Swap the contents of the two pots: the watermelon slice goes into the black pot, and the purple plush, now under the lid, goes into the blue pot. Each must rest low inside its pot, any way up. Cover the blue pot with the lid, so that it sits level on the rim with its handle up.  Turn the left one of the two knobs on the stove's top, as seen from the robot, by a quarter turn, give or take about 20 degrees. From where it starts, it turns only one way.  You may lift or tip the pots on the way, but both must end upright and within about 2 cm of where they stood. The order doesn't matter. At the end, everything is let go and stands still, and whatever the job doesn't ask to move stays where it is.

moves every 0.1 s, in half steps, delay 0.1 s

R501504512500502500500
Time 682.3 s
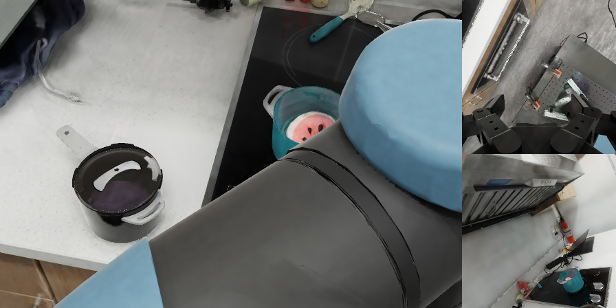C552 R520615288501600501535500406085

R503508524501506503500
R506520557500514504500
R508530583501520507500
R511544621502528510500
R513550640502532513500
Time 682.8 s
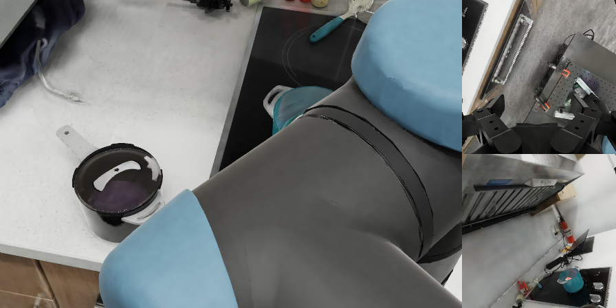C552 R522620302498600502524502403085

R513556656502536514500
R514556659500538513500
R515558661501538512500
R515558661501538512500
R513558660502538513500
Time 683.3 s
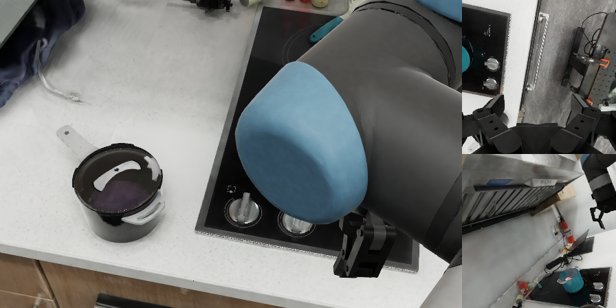C552 R525632337489599505495504400085

R513556660502538514500
R514556659502536514493
R513554656500536513493
R513554651501536512483
R513552651501536512490
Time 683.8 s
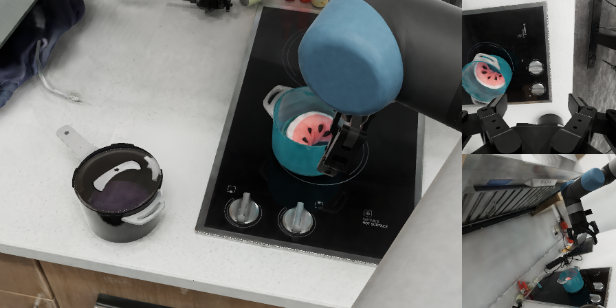C552 R529643373481598511466504406078

R514552650502536513481
R513552651502536514490
R510546632501530512484
R510542616499526511492
R506530575499518506491
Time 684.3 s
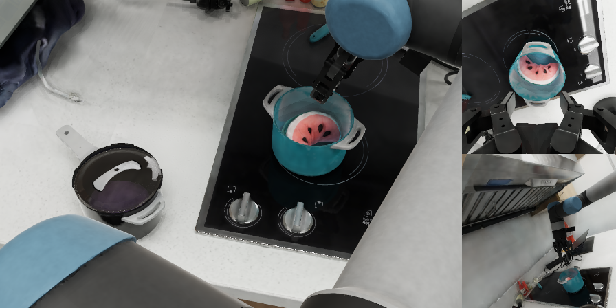C552 R532653404477596518443501418053

R504524552500514504500
R499512520
R497508510
R497506501
R498506499
